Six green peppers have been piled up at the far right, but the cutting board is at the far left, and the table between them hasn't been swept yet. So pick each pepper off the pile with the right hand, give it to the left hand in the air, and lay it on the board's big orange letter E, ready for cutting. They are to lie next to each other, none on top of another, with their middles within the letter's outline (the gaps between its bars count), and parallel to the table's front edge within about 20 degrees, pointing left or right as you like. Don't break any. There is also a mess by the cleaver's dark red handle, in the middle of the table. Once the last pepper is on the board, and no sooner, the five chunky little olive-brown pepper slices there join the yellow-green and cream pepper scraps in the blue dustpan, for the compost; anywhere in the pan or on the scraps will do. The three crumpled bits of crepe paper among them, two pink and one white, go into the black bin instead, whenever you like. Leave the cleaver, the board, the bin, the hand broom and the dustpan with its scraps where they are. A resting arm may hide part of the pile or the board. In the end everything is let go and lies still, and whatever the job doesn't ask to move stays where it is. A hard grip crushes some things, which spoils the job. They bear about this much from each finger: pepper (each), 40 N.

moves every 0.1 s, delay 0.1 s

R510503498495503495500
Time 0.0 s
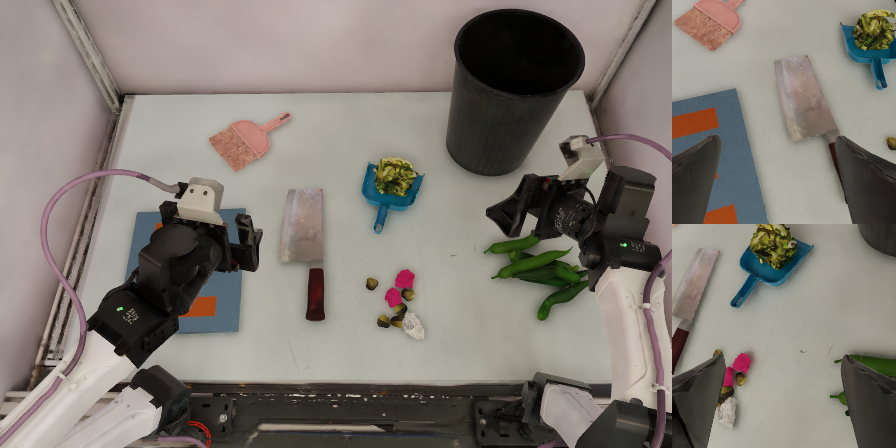C559 R565689369453543577587536533083 L453686359524532592597494477084

R520505496489506490500
R529506494485508485500
R535503495484509481500
R537505492483509480500
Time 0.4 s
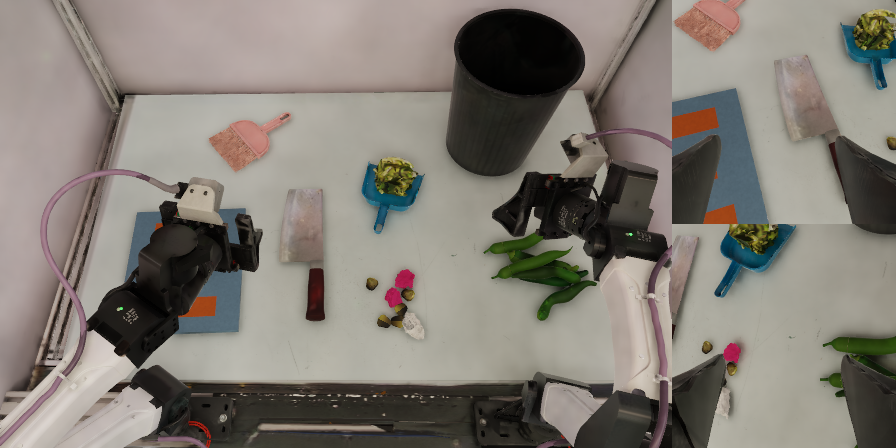C559 R571690368463556574592531523083 L453686359524532592597494477084

R538509489481509480500
R528508490486506485500
R526506490487506485500
R524504490489505486500
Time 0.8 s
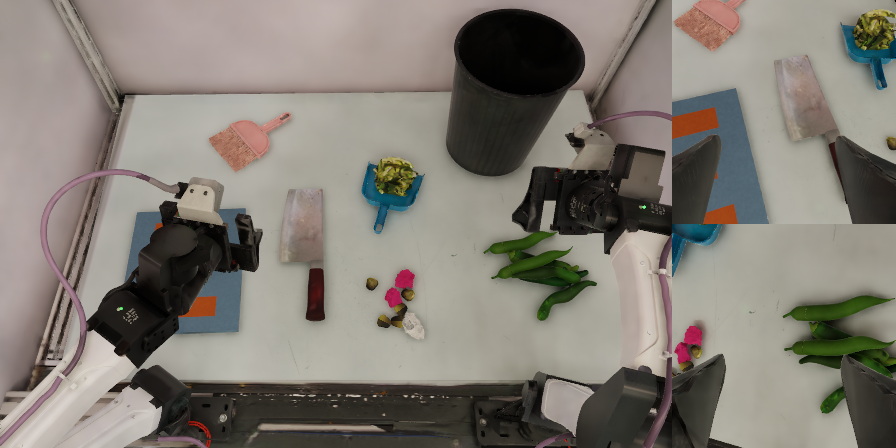C559 R578693367476570567597521512083 L453686359524532592597494477084

R524501493489505486500
R519498496493504489500
R516498496494503491500
R515497496495502492500
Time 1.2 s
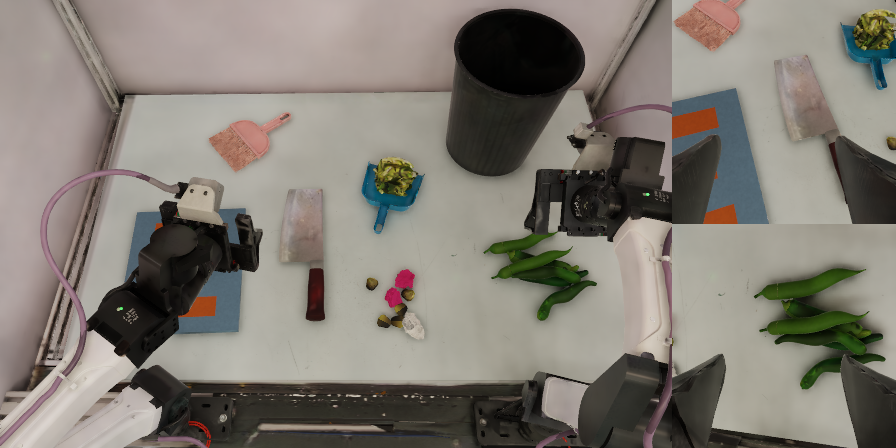C559 R584695365487579560599512505083 L453686359524532592597494477084

R514496498495502492500
R514496499495502492500
R513496499495502492500
R514496499496502492500
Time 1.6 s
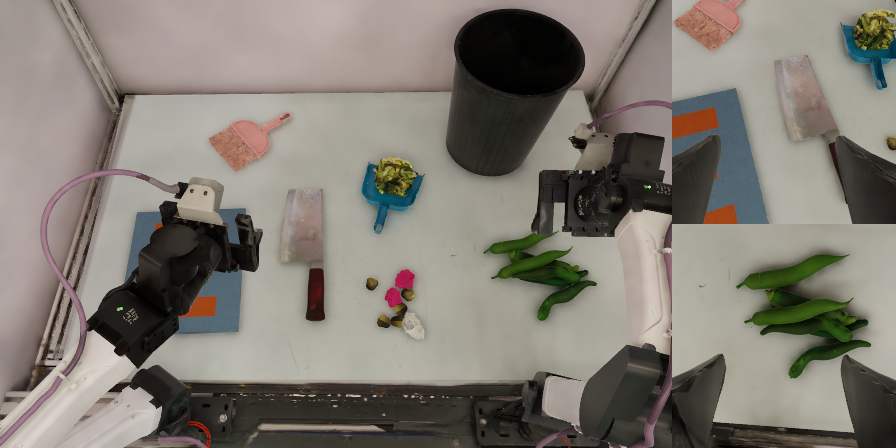C559 R587696364494583555600506502083 L453686359524532592597494477084

R511495499497501493500
R508495500498501495500
R505494501500500497500
R503493502
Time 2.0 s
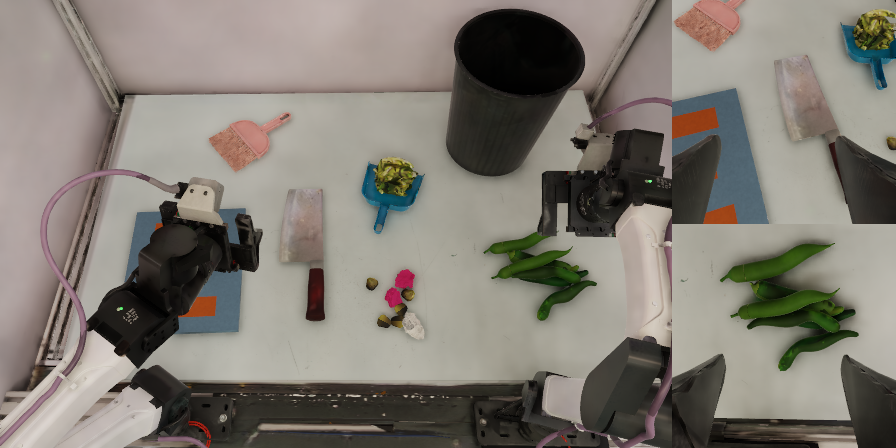C559 R590697363499585552600502500083 L453686359524532592597494477084

R502493502
R502493502
R502494502
R501496502
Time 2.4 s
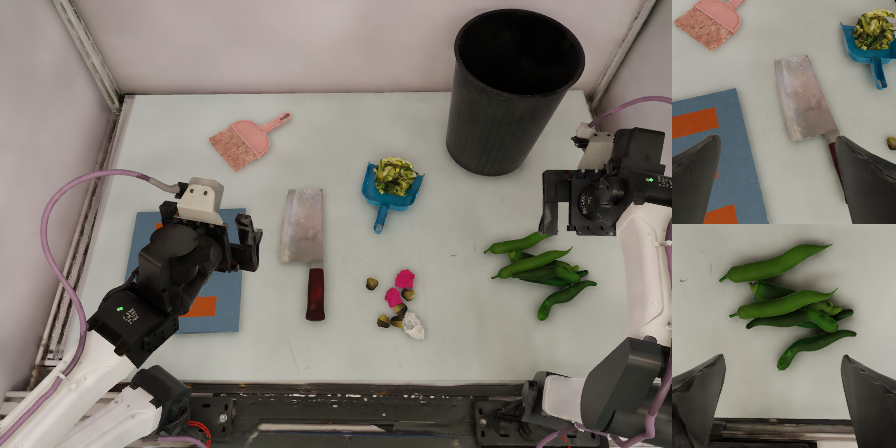C559 R590696363499585552600501500083 L453686359524532592597494477084

hold
hold
hold
hold
R502505501498508501463
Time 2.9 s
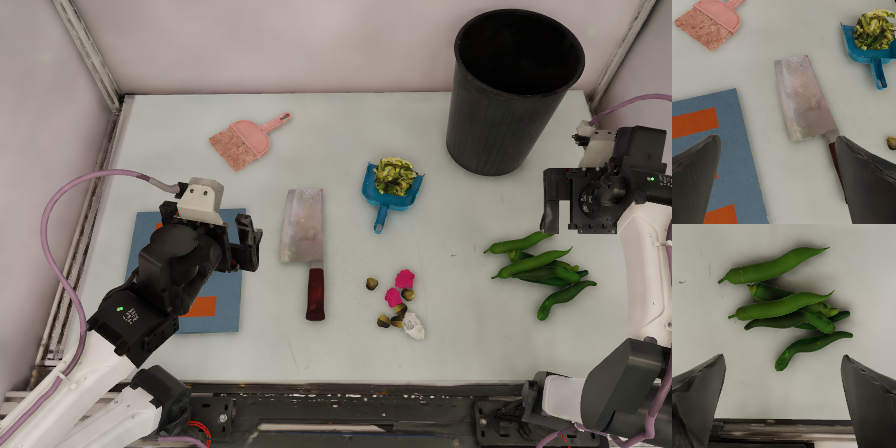C559 R590695364499585553600500500083 L453686359524532592597494477084

R504510502497516502463
R505515503496524503472
R505518505496528505500
R505520506496530505500
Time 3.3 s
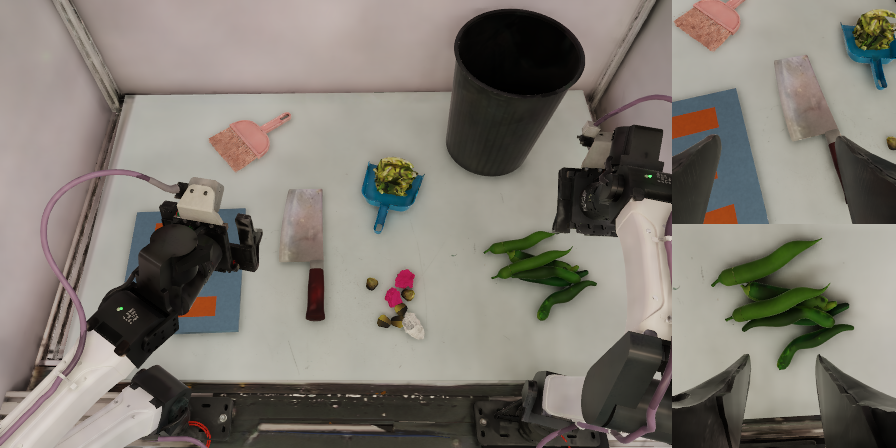C559 R592697364505587550599501488046 L453686359524532592597494477084

R506522507496531505500
R506522506496532504500
R505522506497532504500
R506521506497532504500
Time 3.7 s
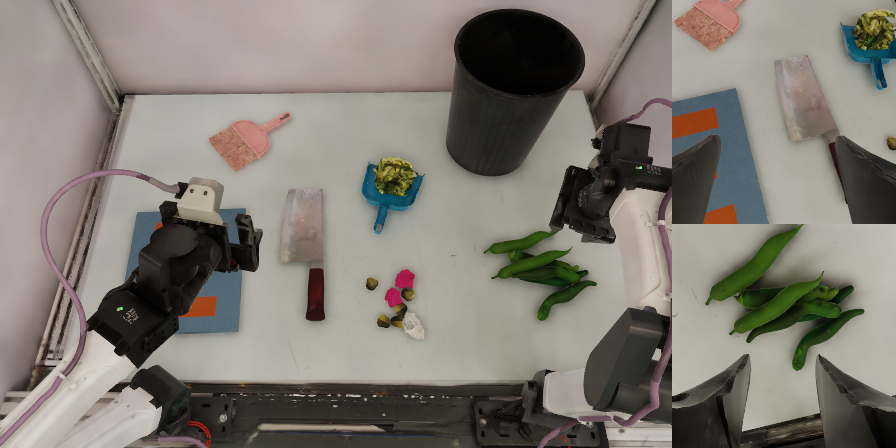C559 R594702365514590541593503463046 L453686359524532592597494477084

R506521506497533504500
R506522506497533504500
R506520506497533503500
R506518506498533503500
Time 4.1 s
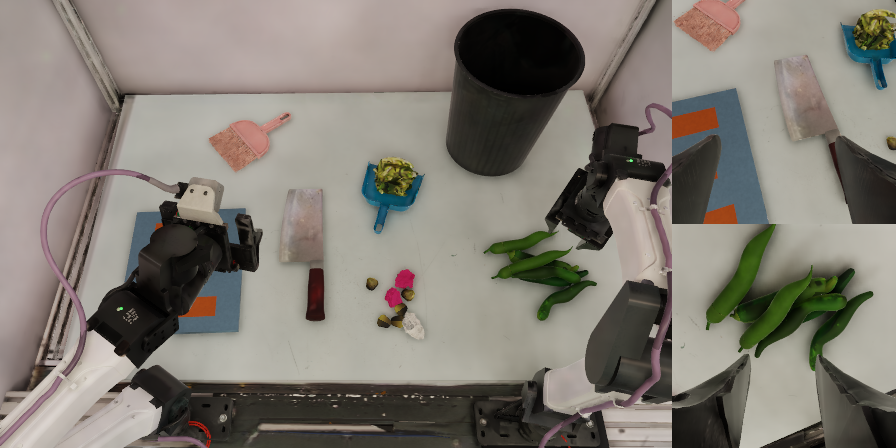C559 R595708366520593531578504438046 L453686359524532592597494477084

R507517506498533502500
R507516505497533502500
R508517504496533503500
R507516501496531503500
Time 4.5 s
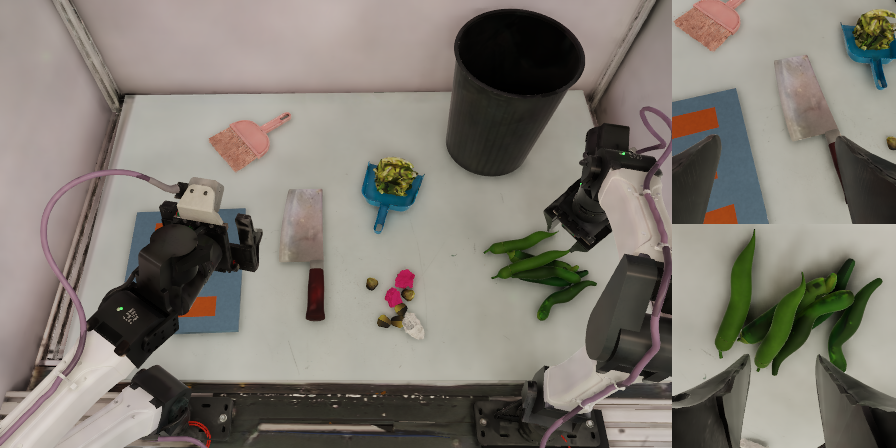C559 R596714368524594522558504419046 L453686359524532592597494477084

R507515499496529502500
R506512496496525501500
R506508496497519500500
R506508495496517500500
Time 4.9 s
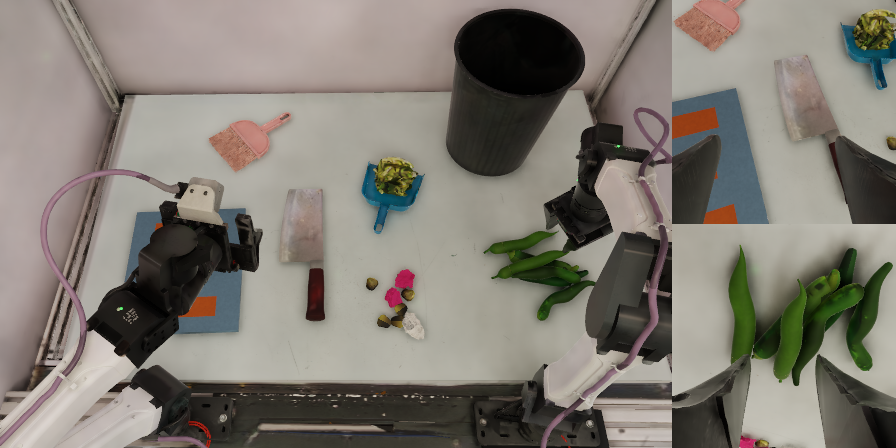C559 R597718370525596513537503407046 L453686359524532592597494477084

R506508495496517501500
R507510495495518501500
R507511495495518501500
R505508493496514500500
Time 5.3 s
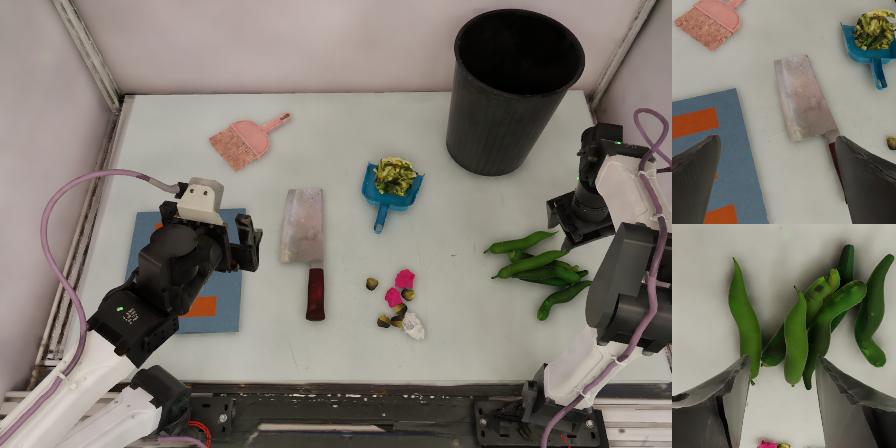C559 R598720370525596509526502403046 L453686359524532592597494477084

R504505493496510499500
R503502493497507499500
R504502493497505499500
R504502493497504499500
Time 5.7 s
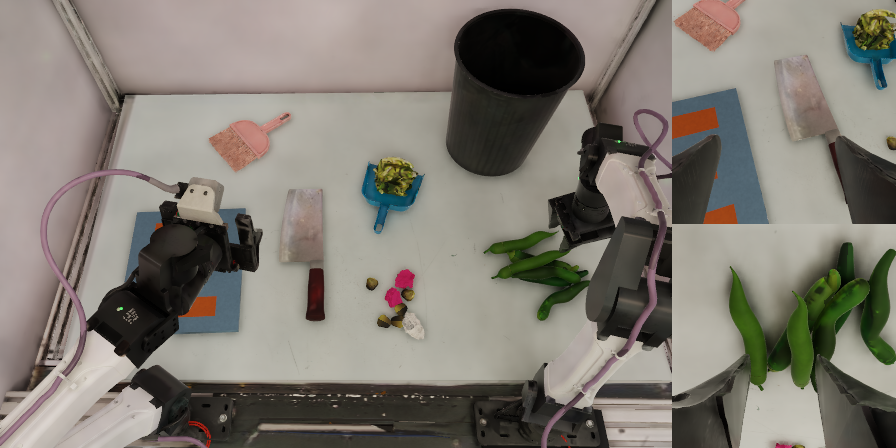C559 R598721371524597507519502402046 L453686359524532592597494477084

R503503492497504499500
R503503493497503499500
R502502495497502499500
R501502496
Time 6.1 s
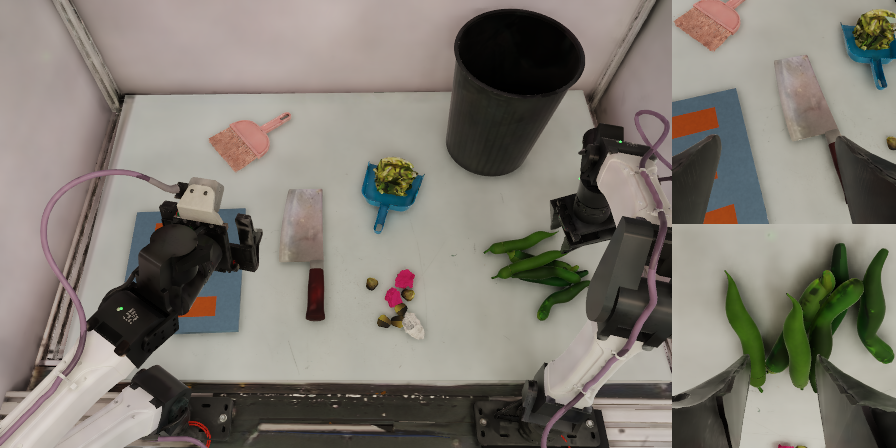C559 R599721370525597505516500401046 L453686359524532592597494477084

R500502497
hold
hold
hold
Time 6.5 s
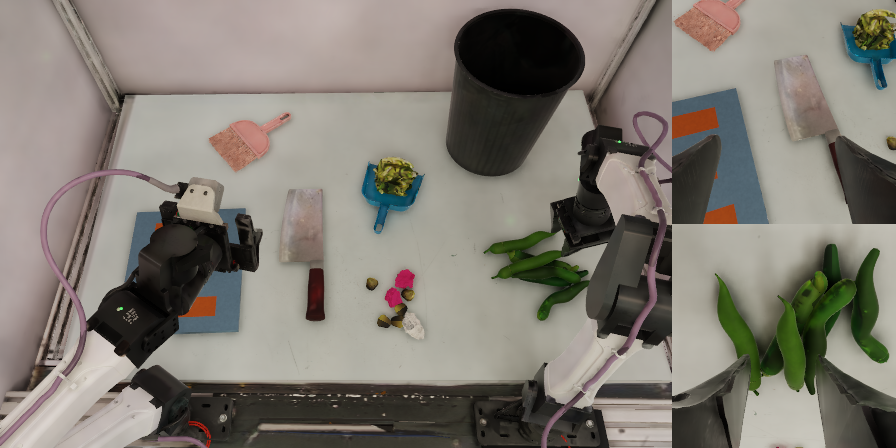C559 R599722369526597503515498401046 L453686359524532592597494477084

R498509500501498500489
R497516501501498500489
R497519500501497500492
R497521500
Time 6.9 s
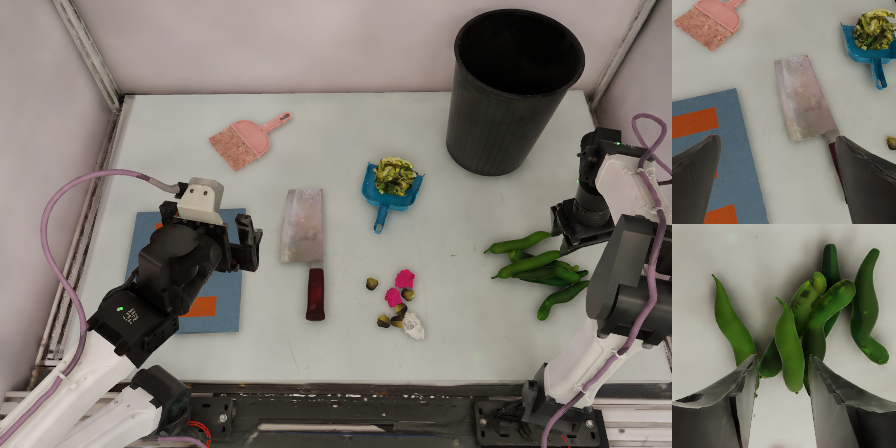C559 R599724368525597502515498401035 L453686359524532592597494477084

R498520502
R498520503
R498519503
R498517503501497500500
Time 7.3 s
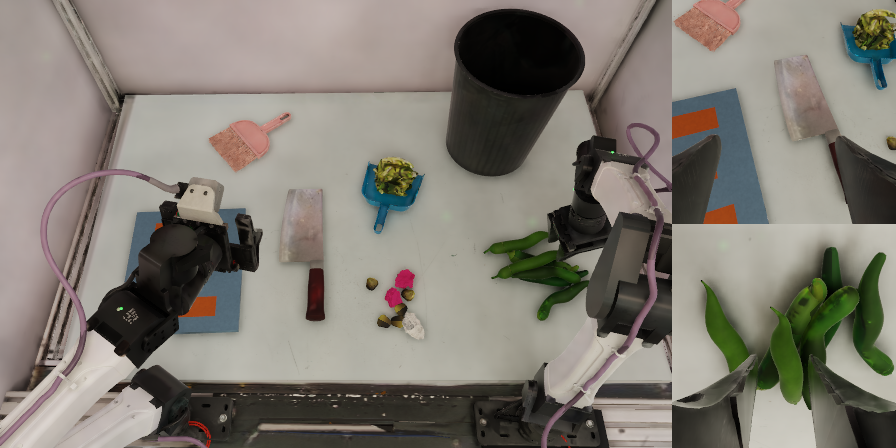C559 R599727368526597502515498401035 L453686359524532592597494477084

R498516502501497500500
R498516502501497500500
R497516501501497500500
R497513501500497500500
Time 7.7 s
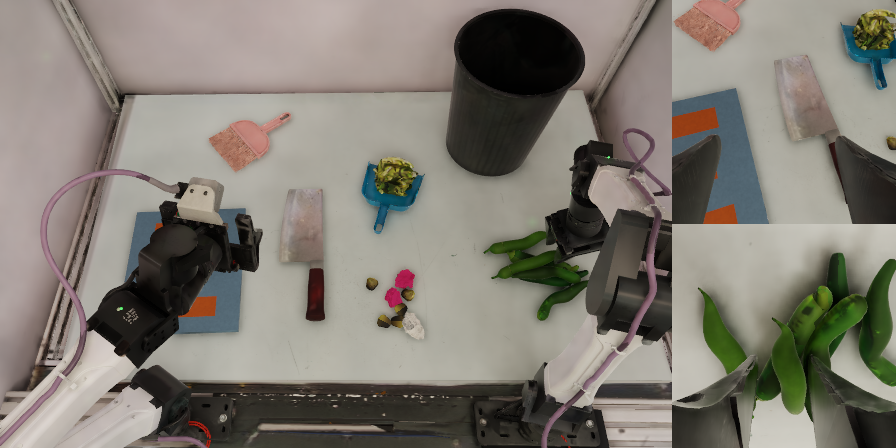C559 R599731368526597503515499401035 L453686359524532592597494477084

R497510501500497500500
R497507501500497500500
R497506501500497500500
R497505501500497500500
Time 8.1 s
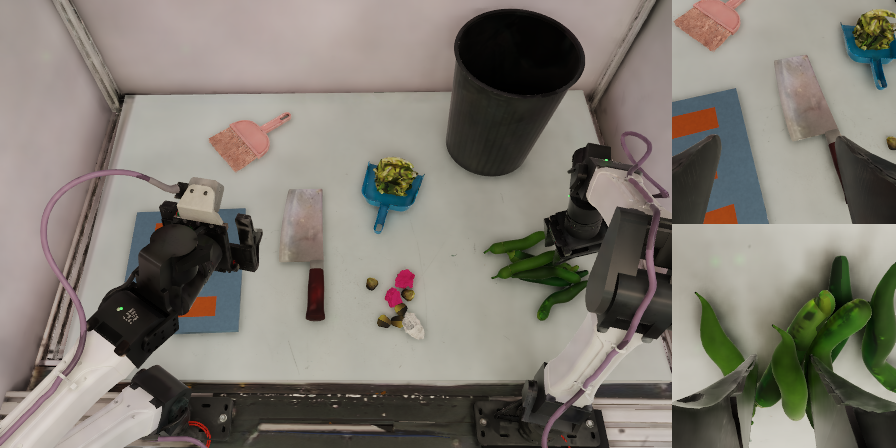C559 R599732369526597503515499401035 L453686359524532592597494477084

R497505500500497500500
R497505500500497500500
R497504499
R498503500
hold
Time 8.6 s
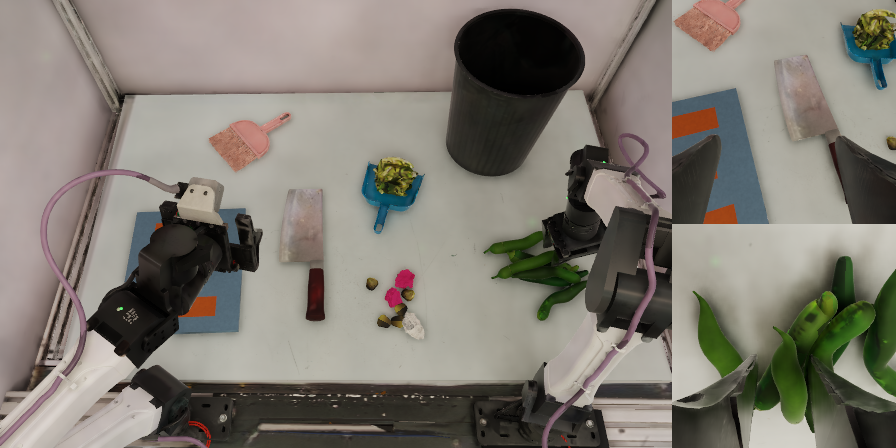C559 R599733368526597503517499402035 L453686359524532592597494477084

hold
hold
hold
R500500499500500500493
R500500499500500500493
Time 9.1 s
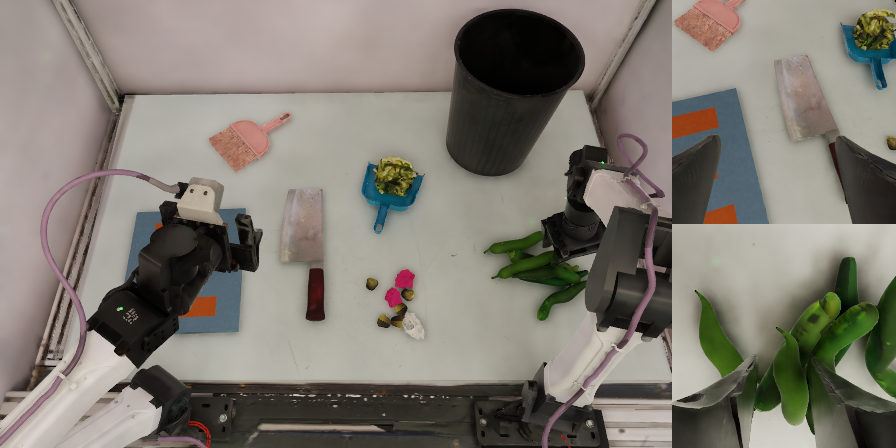C559 R599734369526597504518499402034 L453686359524532592597494477084

R500500499500500500486
R500499500500500500486
R500499501500500500486
R500498501500500500488
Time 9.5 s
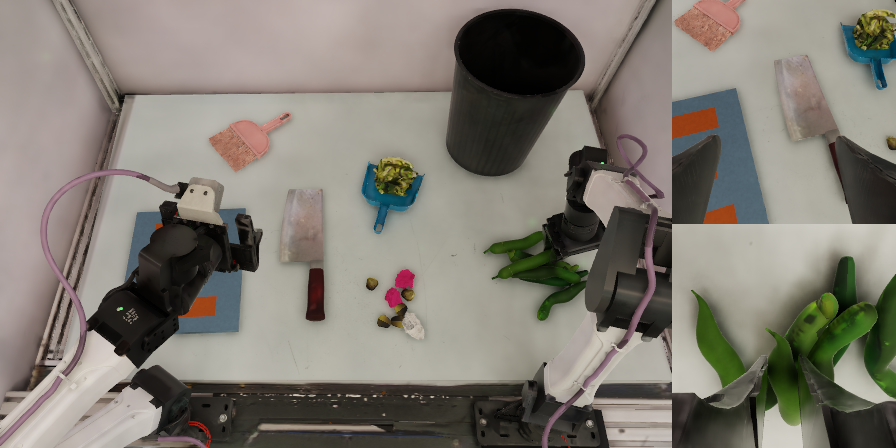C559 R598734368526597503518498402019 L453686359524532592597494477084

R500498501501500500489
R500498501501500500490
R500499501500500500494
R500499501500500500494
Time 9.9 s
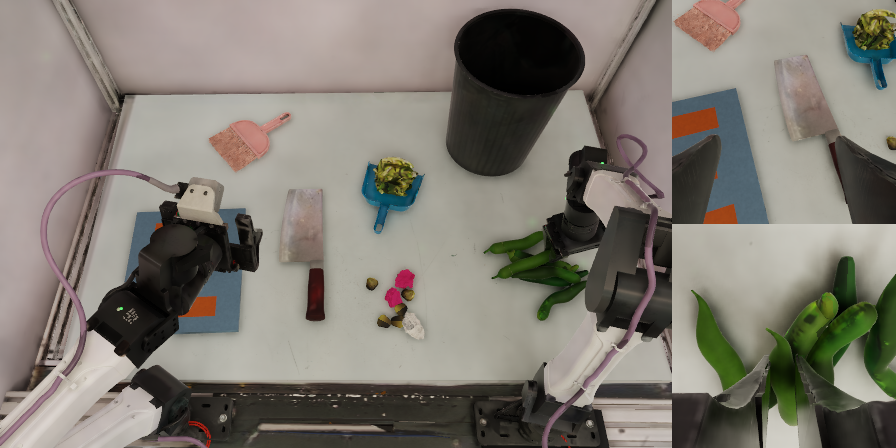C559 R598734368526597503518498402016 L453686359524532592597494477084

R500492501500500500494
R500485500
R500472501
R500459502
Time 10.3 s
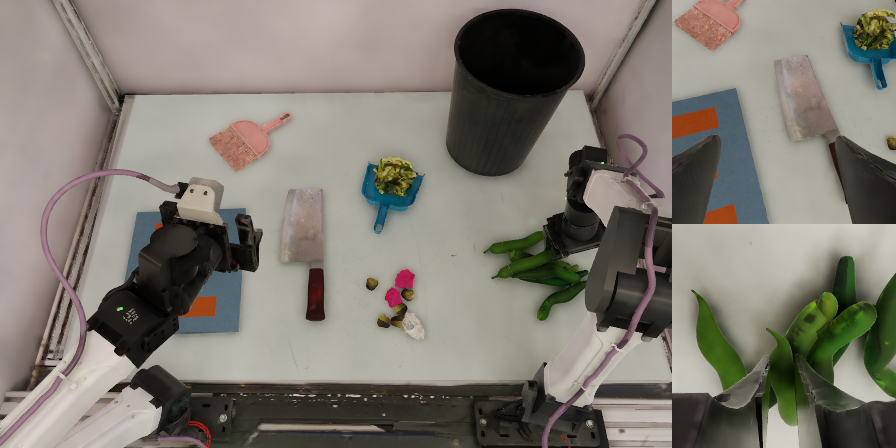C559 R598733368526597503518498402016 L453686359524532592597494477084

R500463502
R500472499
R499483496
R499489496
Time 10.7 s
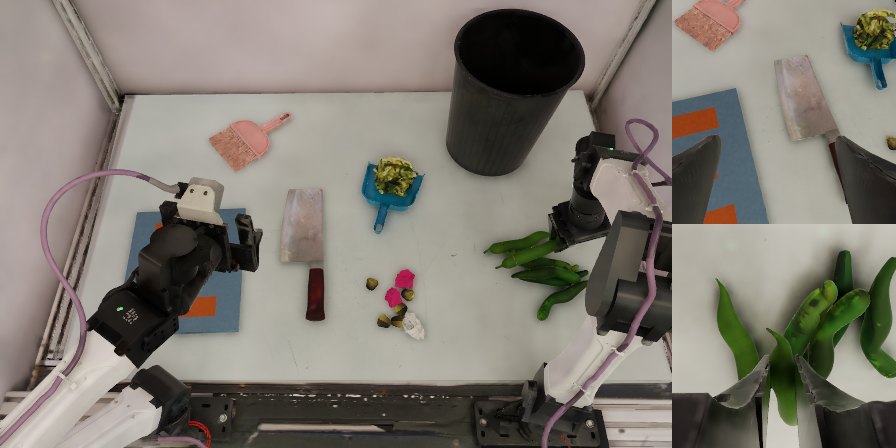C559 R599726370526597504518499402016 L453686359524532592597494477084

R499489498
R500489500
R500490501
R500491503
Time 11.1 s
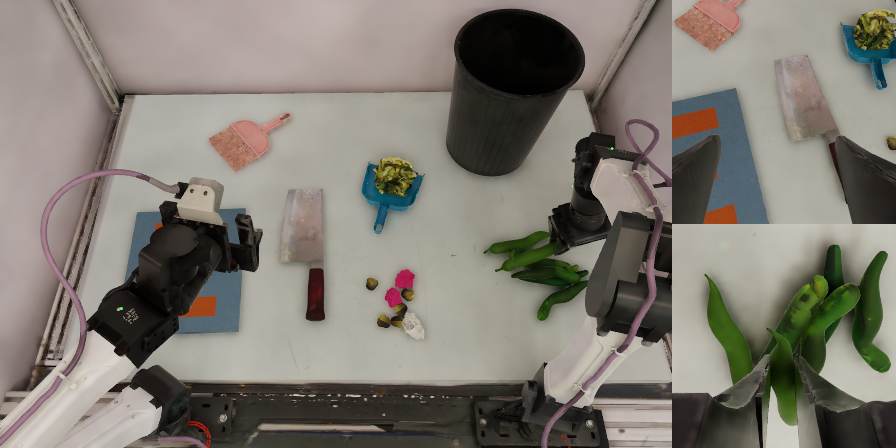C559 R598725368526597502518498402016 L453686359524532592597494477084

R500495502
hold
hold
hold
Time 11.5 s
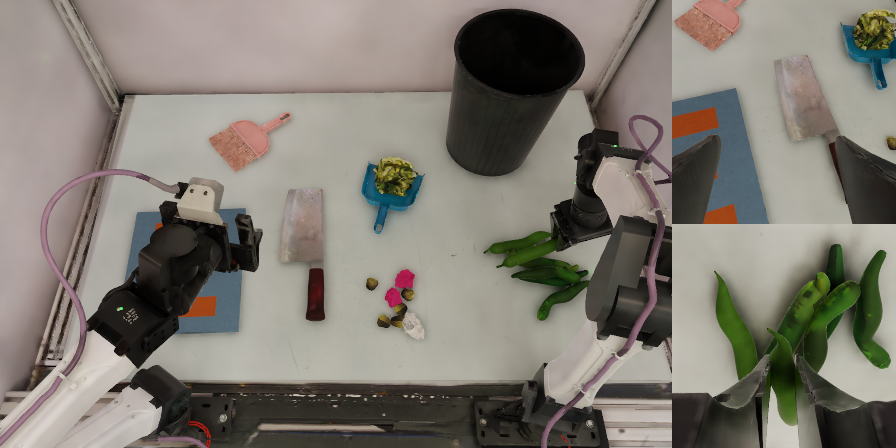C559 R599723369526596504518499402016 L453686359524532592597494477084

R495489501505495504490 L510504502496505495477
R491477502509489509490 L521507504492510490477
R481469503513483513490 L531510506489515485483
R473467503515481516490 L537508507488517481500
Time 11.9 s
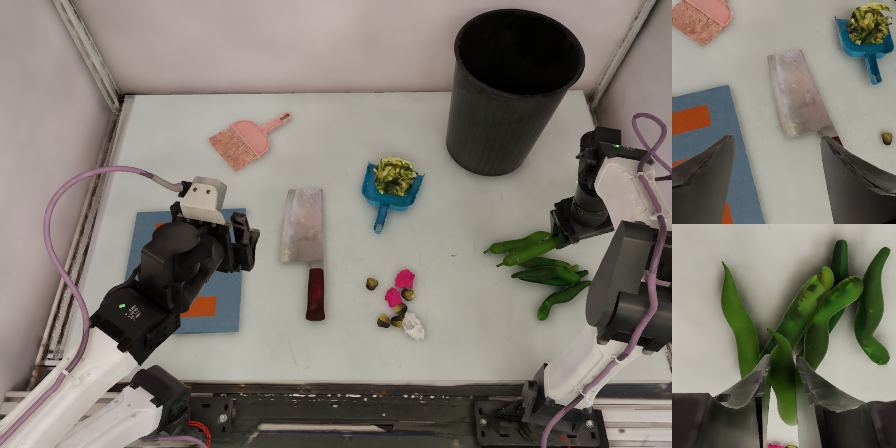C559 R596718370522597512526506404016 L455690359529538588596489473061

R466473503514479517490 L542500506489519478500
R461479503514478518490 L545494506491520476500
R457485502513478518490 L546490506492520475500
R455488502514478519490 L546485507493520475500
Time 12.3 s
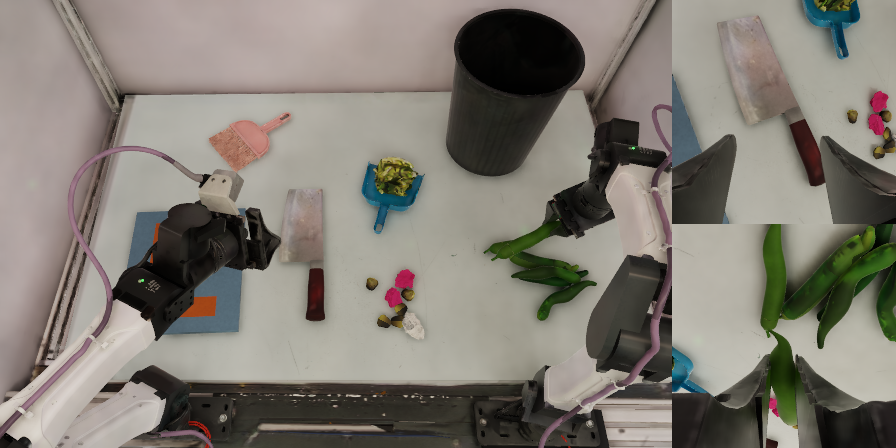C559 R588708370506596528541523412015 L465698361547546575588469464061

R452489505515477519490 L545484507492520475500
R450489508516477519490 L545483507492520475500
R450488510517477519490 L544483507493519475500
R450488511518477519490 L544483506493519475500
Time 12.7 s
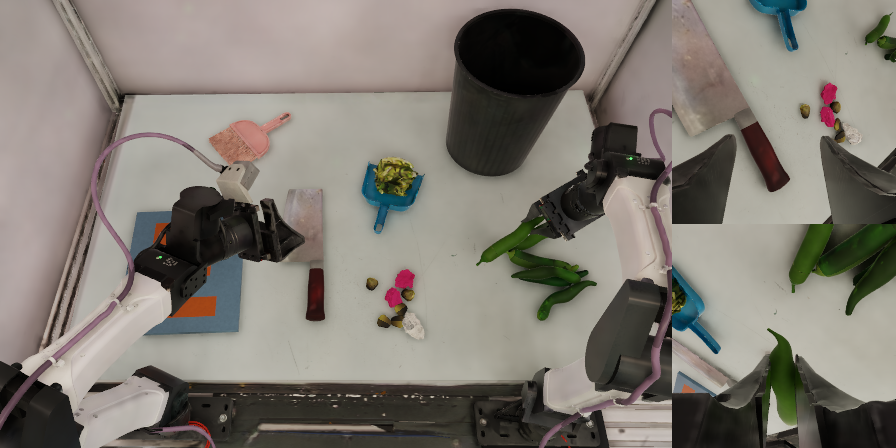C559 R578705369488592537551537423015 L475701362564546562576450458061

R450488511519477519490 L543482506493519475500
R449488511519477519490 L542480508493519475500
R449487511520476519490 L541479508493519475500
R449486511520476519490 L541479508493519475500
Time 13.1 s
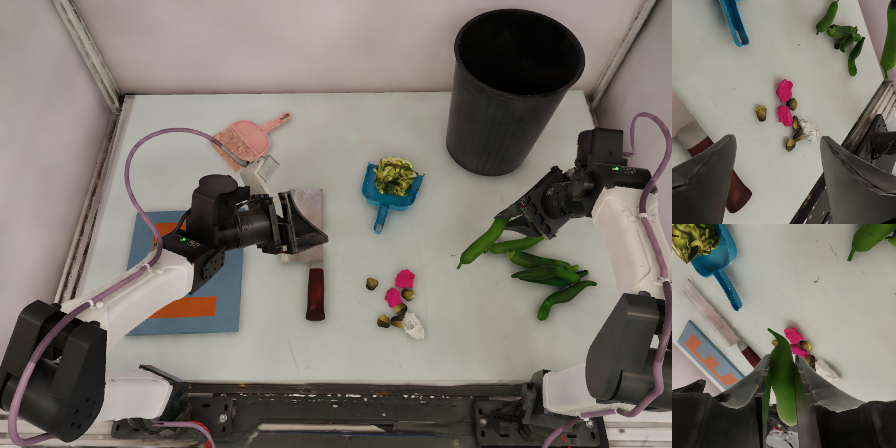C559 R565702370467584544558555440015 L486703364580539545558431457061

R449486511521476520490 L540479506493520475500
R449485510521476520490 L540479505493520475500
R450485510520477520490 L544480504495517478500
R452484510520478519490 L548480504498515481500
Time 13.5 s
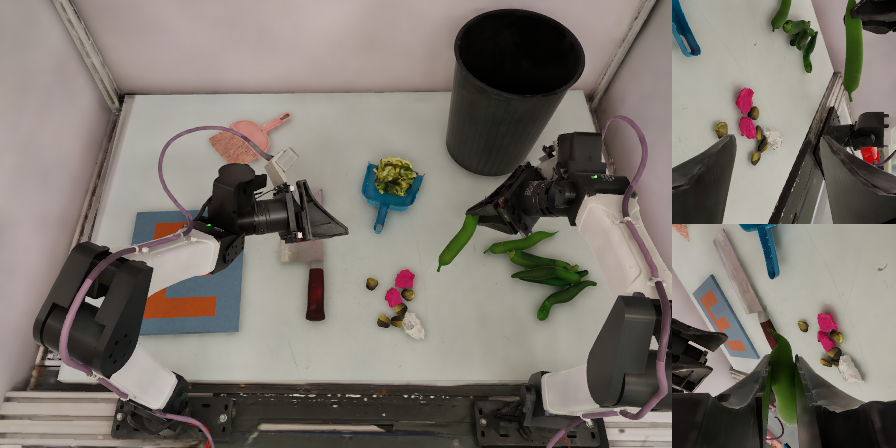C559 R551699372447571547559570461015 L496705367592527530538416461061

R462487509517482516490 L542479501501512486500
R462490508516481517490 L528478500503508490500
R460493508516480518490 L513479500504505493500
R454495507516478519490 L506483500504503495500
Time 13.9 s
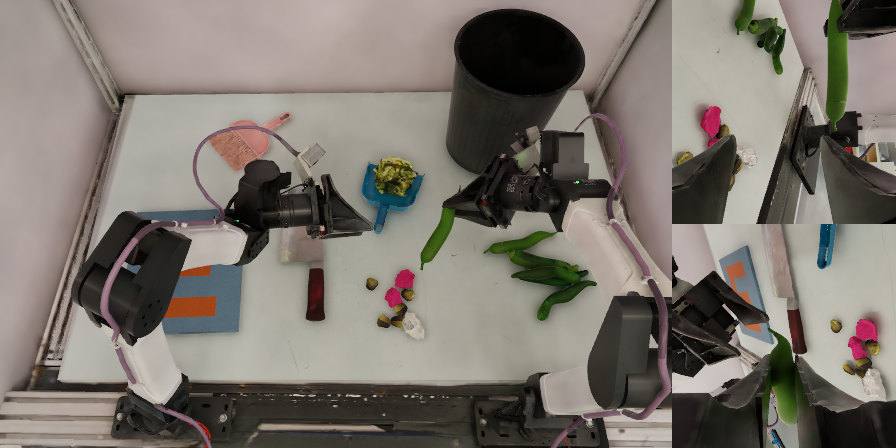C559 R541695373432557547555581482015 L507704368596518521525411462061

R450495506517476520490 L504486499503503496500
R450493506517476521490 L504488499503503497500
R452491507518476521490 L504489499503503497500
R453492505518476521490 L504490499503503497500
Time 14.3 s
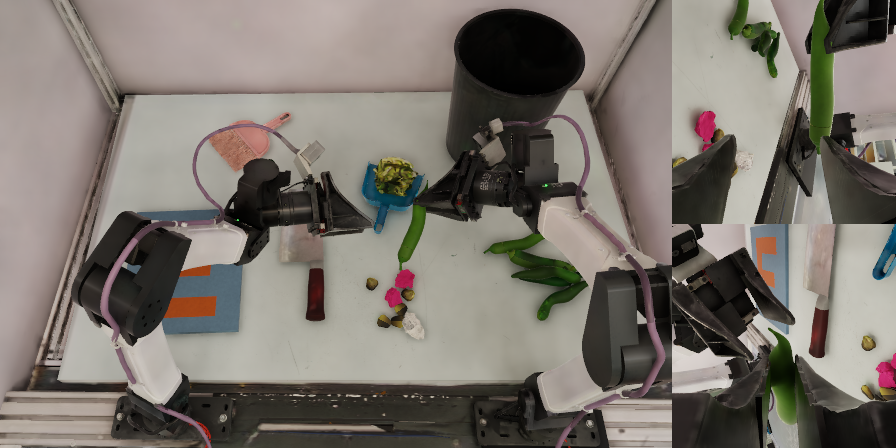C559 R525695376415538537543590505015 L507702369597516520523411461061

R457493503518477519490 L503493499502502498500
R468493500515481516490 L502498498
R474494499512486513490
R479494499509489510490
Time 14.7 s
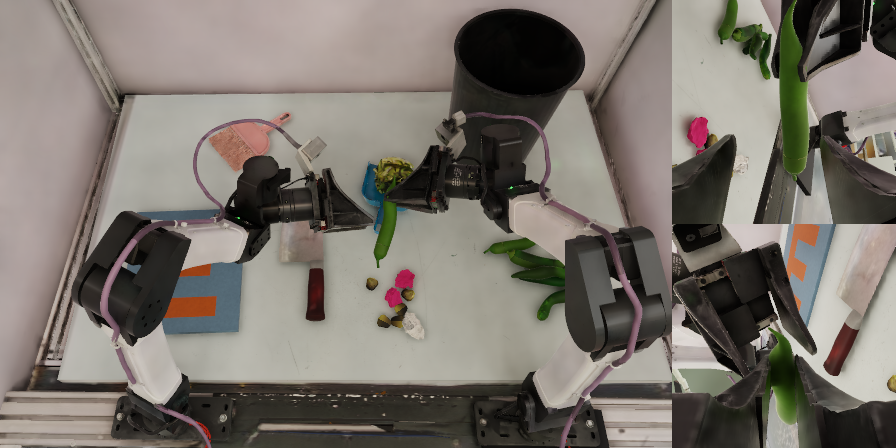C559 R515695378407525527530593520015 L508699368597513519520411458061

R480497499507491508490
R482500499505492506490 L499502501
R485500500504493506490 L499502501
R488498501504494505490 L499502500
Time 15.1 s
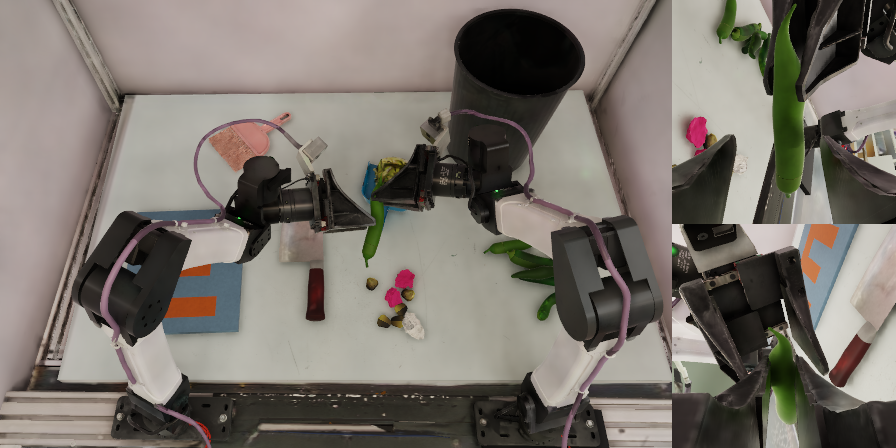C559 R509694378404519523525593526015 L508699368597513518520411458061

R488497502505494505490 L499502500
R488497502505494505490
R488498502505495505490 L499502501
R491499501504495504490 L499502500
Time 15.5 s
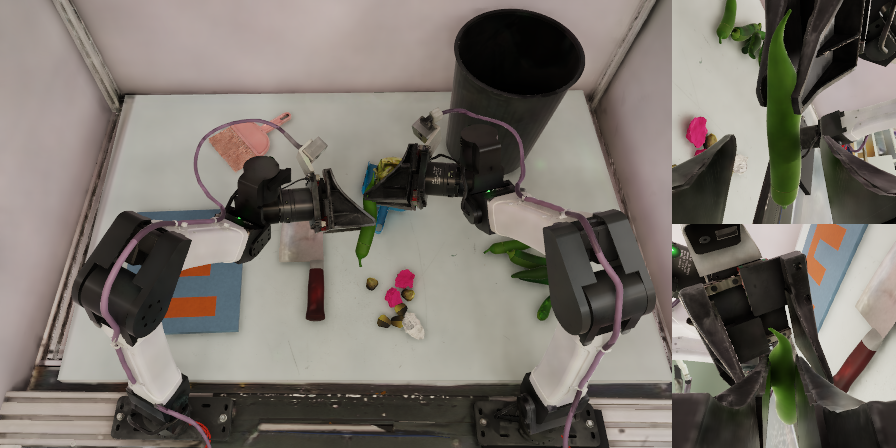C559 R506694378404516521522593528015 L508699368597513518520411458061

R494498501503496503490
R497498501503496503490
R498498502503497503490
R498500501502497503490
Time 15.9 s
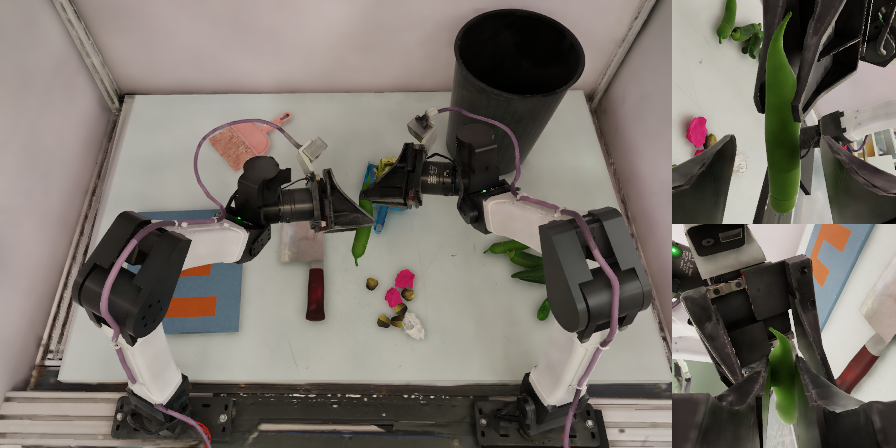C559 R505694378403516520521593529015 L508699368597513518520411458061

R498500500502497503490
R499500500502497502490
R499499499502497502490
R500497499502498501490
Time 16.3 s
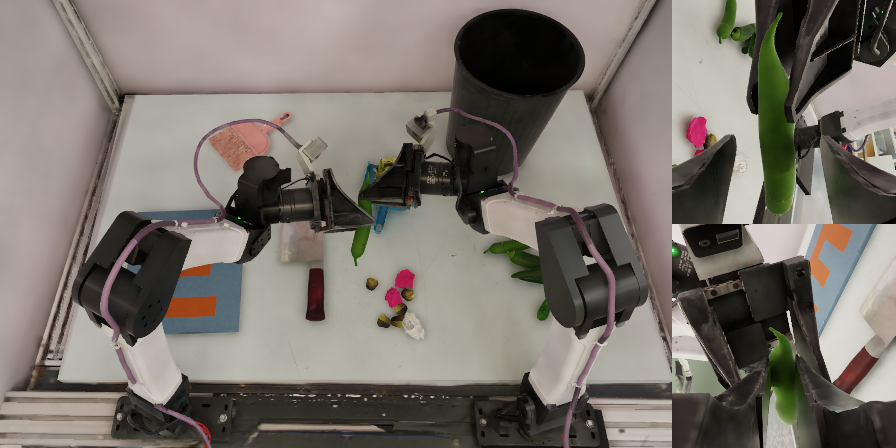C559 R504695379403514519520594530015 L508699368597513518520411458061

R500498500
hold
hold
hold
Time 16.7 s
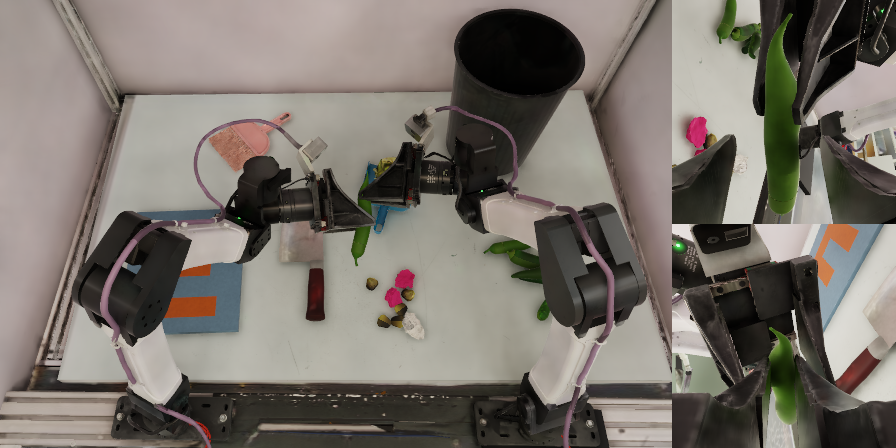C559 R504694378402513517518593532015 L508699368597513518520411458061

hold
L500500500499500500493
L501498499500500500493
L501498499500500500486
L501498500500500500486
L501498500500500500486
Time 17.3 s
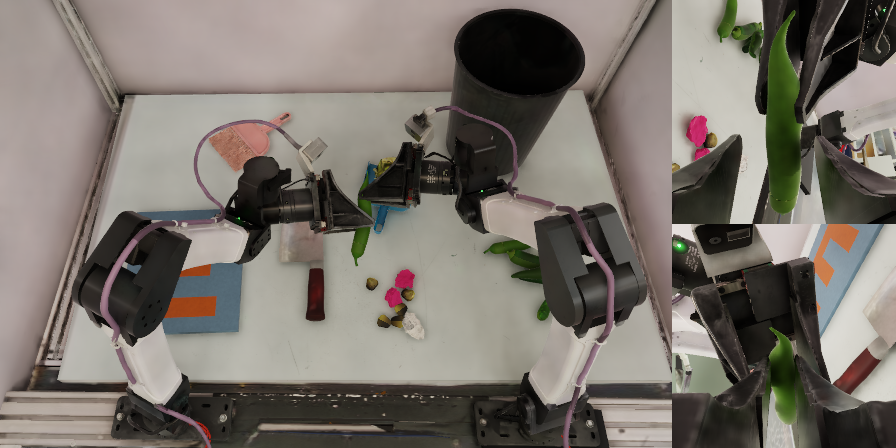C559 R504694378402513517518593532015 L508700368597513518520411459049

L501497500500500500486
L501497500500500500486
L502497500500500500486
L502496500501500500486
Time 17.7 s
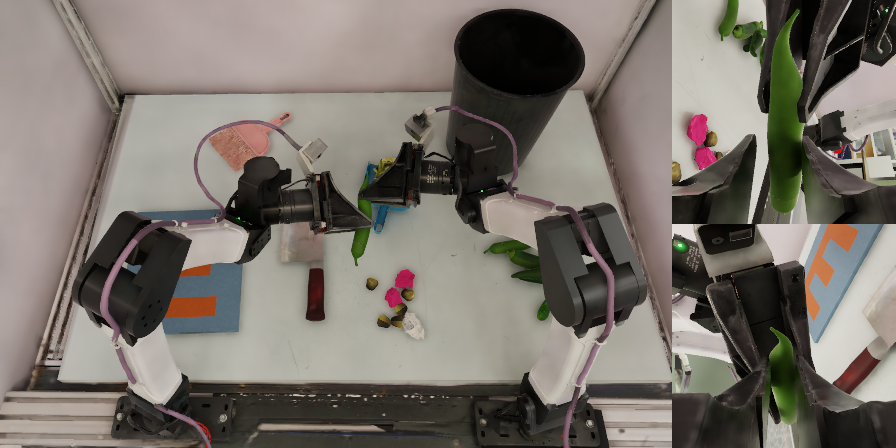C559 R504694378402513517518593532015 L508700368597514518520411459029

L501496500501500500486
L501496500501500500487
R500497499 L501496501501500500489
R500497499 L501497501501500500490
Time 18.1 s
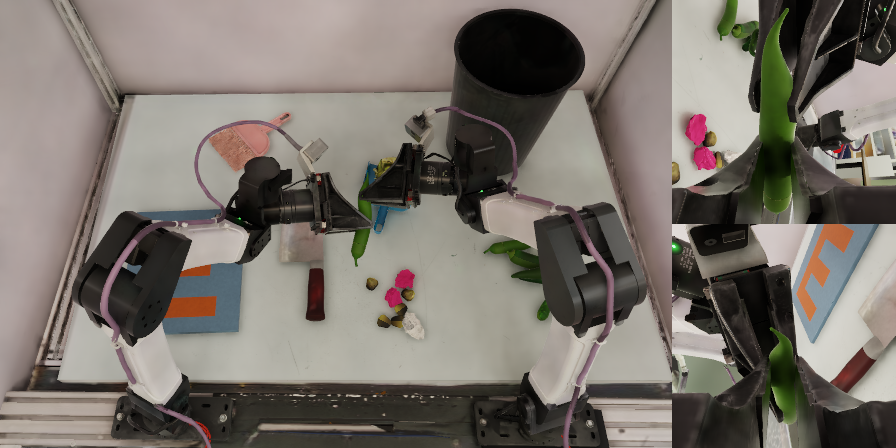C559 R504695379403514518519593532015 L508700368597514518520411459015

R500497499 L500497501501500500491
R500497499 L500497501501500499495
R500497499 L500497500501500499495
R500497499 L500497501502500499495
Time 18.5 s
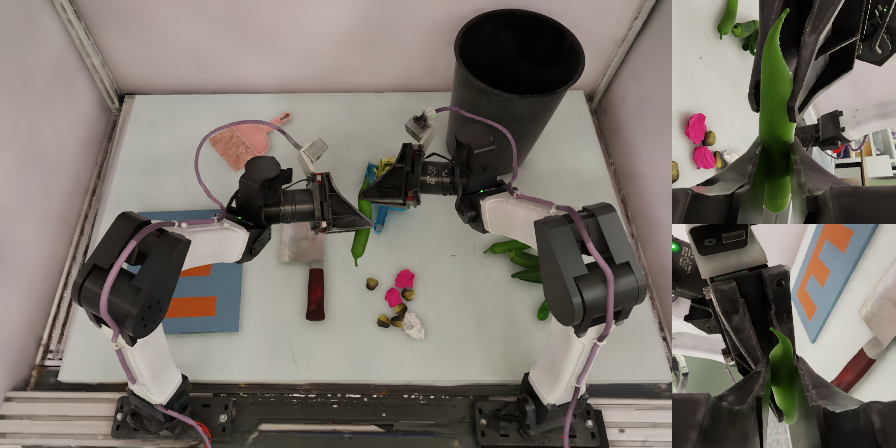C559 R504695379403514518519593532015 L508700368597514518521411460014

R500497499500500501531 L500497501
R500497499500499501531 L500497501
R500498499501499501527 L500497501
L500497500
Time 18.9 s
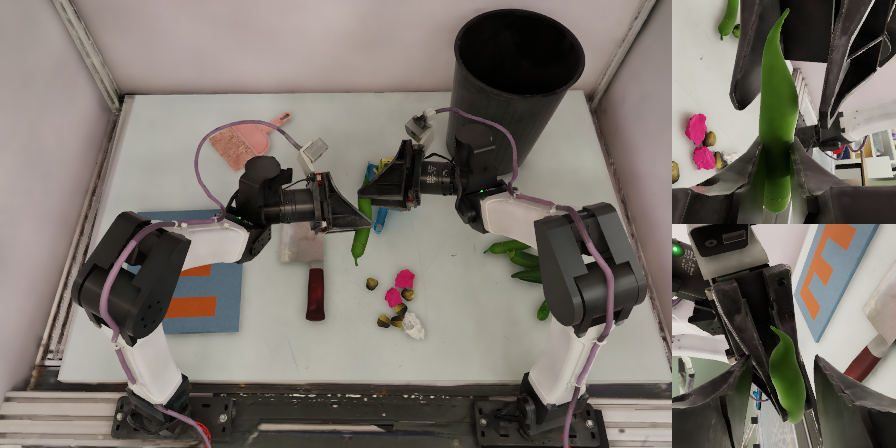C559 R504694378403514518518594529044 L508700368597515518521411460014

R500499500503500500500 L500497500
R500500501503500500500 L500497500
L500497500
R514500499500503497500 L486497496503503502490
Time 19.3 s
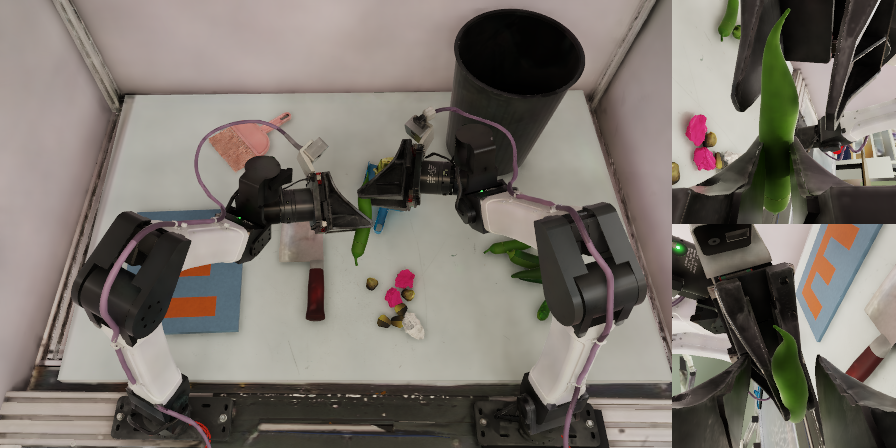C559 R504694378402513517518594530045 L508700368597514519521411459014

R528499497498505495500 L471497493504505505490
R528500496497505495500 L470497492503505506490
R534502494493509492500 L462502489503508511490
R535511490487511488500 L459511485503511515490
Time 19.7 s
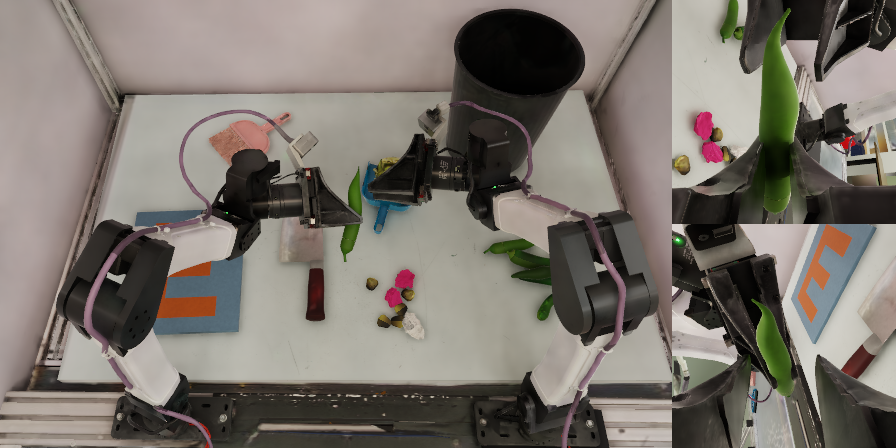C559 R510690380403514522521592532045 L503696368597515518522415452014

R529518488485510488500 L465515483500512515490
R533521489483513486500 L460515481501513517490
R537523493482516485500 L457517476501515518490
R532524493482514486500 L463516475499514516490
